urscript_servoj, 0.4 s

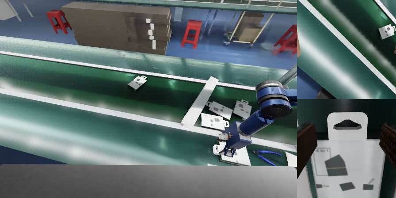R joints -21 11 -133 79 61 -8, 223 -357 75, 0 1 -100, 97 -22 0, 56. L joints -86 10 -86 76 -137 110, 282 482 678, 56 0 -83, 46 -83 31, 75. Torso joints 49. Base. Camera 23 -1 684, 64 0 -77, 1 -100 0
servoj([-0.3651, 0.1945, -2.3300, 1.3794, 1.0716, -0.1472]) # right
rq_move(67) # right
servoj([-1.4934, 0.1735, -1.4930, 1.3181, -2.3895, 1.9181]) # left
rq_move(0) # left
set_torso([0.049])
set_base([0.000, 0.000, 0.0000])

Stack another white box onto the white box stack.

servoj([-0.3616, 0.2028, -2.3026, 1.3890, 1.0773, -0.1563]) # right
rq_move(61) # right
set_base([0.000, 0.000, -0.0004])
